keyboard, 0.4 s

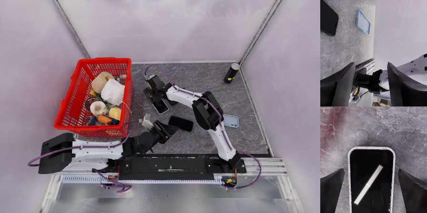R -55 816 531, -33 78 53, 85 -1 53, 83. L 49 687 255, 68 24 69, 30 -95 4, 48. Camera 851, -2 87 49, 100 3 0

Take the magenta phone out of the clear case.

R> d1 f1
